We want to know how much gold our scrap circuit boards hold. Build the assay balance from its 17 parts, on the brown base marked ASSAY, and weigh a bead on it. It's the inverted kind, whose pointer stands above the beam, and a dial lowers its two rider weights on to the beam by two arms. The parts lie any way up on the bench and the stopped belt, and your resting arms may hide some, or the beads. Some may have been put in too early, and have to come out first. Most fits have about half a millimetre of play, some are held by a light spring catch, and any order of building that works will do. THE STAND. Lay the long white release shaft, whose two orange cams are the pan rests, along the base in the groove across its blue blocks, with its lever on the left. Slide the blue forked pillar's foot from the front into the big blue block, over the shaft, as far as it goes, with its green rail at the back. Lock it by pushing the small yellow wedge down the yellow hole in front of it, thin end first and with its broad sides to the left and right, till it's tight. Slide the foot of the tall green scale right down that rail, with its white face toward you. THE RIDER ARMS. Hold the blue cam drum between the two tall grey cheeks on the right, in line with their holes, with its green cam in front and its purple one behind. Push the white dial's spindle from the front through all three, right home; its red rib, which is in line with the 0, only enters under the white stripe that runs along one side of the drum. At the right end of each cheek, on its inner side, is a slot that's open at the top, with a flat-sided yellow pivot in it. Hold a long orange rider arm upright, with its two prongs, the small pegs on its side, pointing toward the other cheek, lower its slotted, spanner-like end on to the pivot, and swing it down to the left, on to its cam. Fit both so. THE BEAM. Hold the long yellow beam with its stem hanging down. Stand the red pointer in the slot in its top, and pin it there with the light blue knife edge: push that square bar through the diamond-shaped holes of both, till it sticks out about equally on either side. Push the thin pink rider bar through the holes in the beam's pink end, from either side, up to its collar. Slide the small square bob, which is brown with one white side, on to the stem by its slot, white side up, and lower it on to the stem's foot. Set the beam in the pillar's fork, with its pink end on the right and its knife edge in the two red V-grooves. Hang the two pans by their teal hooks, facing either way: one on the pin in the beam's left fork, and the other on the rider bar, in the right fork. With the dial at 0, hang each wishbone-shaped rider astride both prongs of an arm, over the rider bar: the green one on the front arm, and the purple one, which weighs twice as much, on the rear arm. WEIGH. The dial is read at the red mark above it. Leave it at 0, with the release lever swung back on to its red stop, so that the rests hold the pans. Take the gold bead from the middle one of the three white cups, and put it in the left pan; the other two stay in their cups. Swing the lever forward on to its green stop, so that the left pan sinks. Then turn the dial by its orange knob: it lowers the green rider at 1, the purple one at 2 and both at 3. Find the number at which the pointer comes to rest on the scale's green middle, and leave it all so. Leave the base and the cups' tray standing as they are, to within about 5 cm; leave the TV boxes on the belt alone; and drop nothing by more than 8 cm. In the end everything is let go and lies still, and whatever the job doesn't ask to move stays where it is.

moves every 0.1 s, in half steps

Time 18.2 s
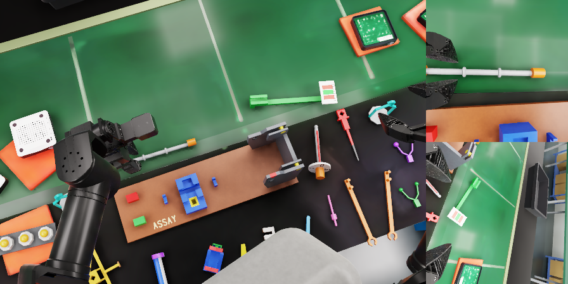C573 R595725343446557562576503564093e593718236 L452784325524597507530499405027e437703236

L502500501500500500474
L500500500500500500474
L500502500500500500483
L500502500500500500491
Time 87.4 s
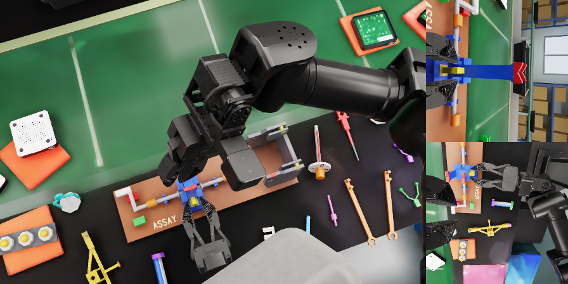C573 R483701291467588467417456465021e584664307 L489771296469525592595499532026e457718180

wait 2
L505496489
L509494478
L511494472
L509494469
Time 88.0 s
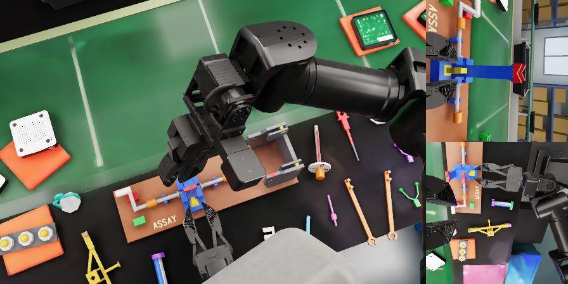C573 R483701291467588467417456465021e584664307 L490770292469525592594498533026e457717178

L511492472
L509494478
L505476489
L501454496
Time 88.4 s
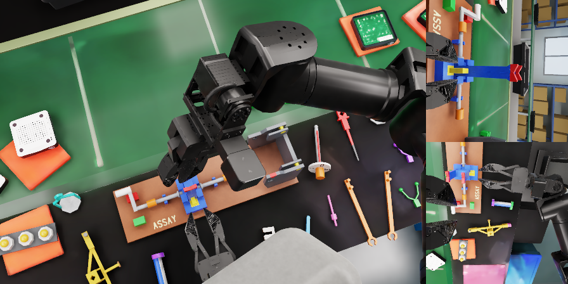C573 R483701291467588467417456465021e584664307 L491768289469525591594499533026e457717175

L502442501
L503444499
L501466498
L501488498
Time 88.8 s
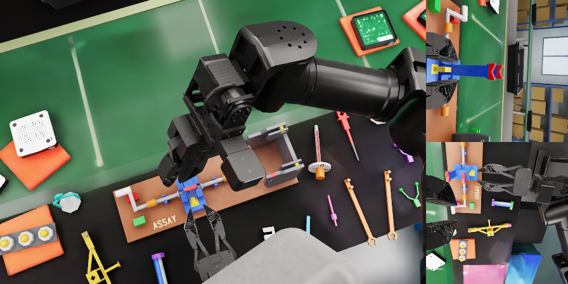C573 R483701291467588467417456465021e584664307 L491758289469525592594498533026e453715173

hold
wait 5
L503498503501504503500e493500502
L509492513506516506500e476498509
L517482526514530510500e454496519
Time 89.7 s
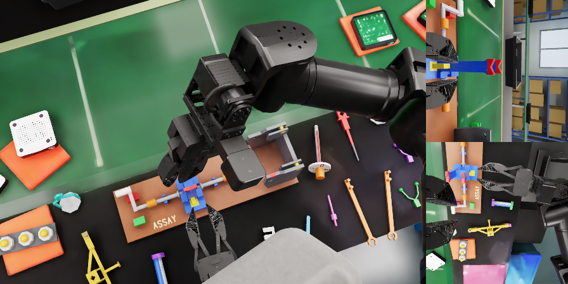C573 R483701291467588467417456465021e584664307 L493757291476521595597500524026e449714174

L524478530518542516500e435490528
L532480525520554523500e419482533
L529488513520564529500e407472538
L525500495517570534500e398460540
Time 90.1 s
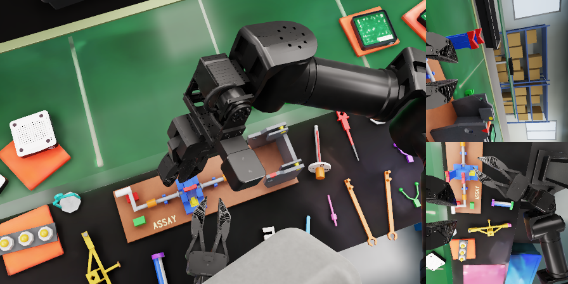C573 R483701291467588467417456465021e584664307 L501753294516507598597516483026e433710181

L510516476511570539500e398448540
L494530458506570542500e401438536
L472544443503566545500e409430530
L447552433499560544500e420426523
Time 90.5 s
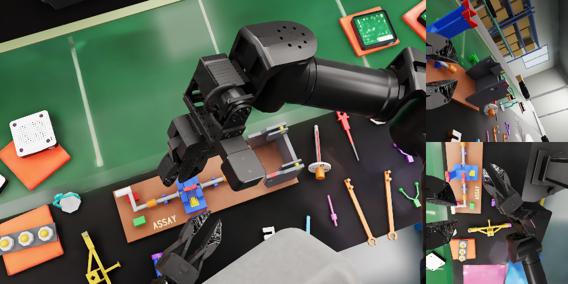C573 R483701291467588467417456465021e584664307 L501760283560515578568543440026e414697187

L433556427493554542500e432424517
L419552431490544539500e443428509
L423542438490534532500e457438503
L434530455492524525500e470454501
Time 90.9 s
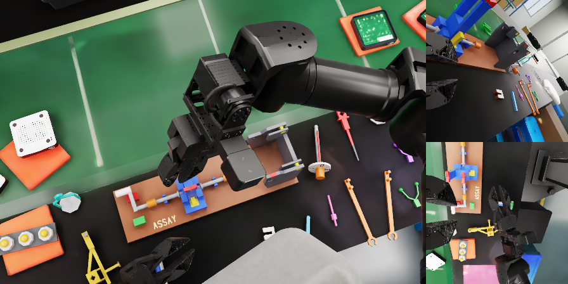C573 R483701291467588467417456465021e584664307 L488770270574536557536551422026e404685189

L458516472495514515500e484472499
L481504492498506506500e494488500
hold
hold
